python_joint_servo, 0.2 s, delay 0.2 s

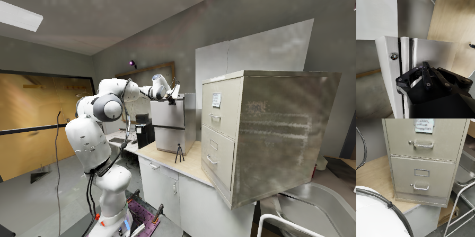R joints 8 -11 -4 -105 4 145 -99, 673 47 587, 76 11 -63, -62 -12 -77, 0. Camera -182 -539 686, 82 53 -23, 53 -84 -4
arm.servo_j([0.140, -0.187, -0.070, -1.829, 0.077, 2.523, -1.723])
arm.gripper.move(0.000)

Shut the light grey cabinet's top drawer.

arm.servo_j([0.143, -0.093, -0.076, -1.742, 0.108, 2.557, -1.727])
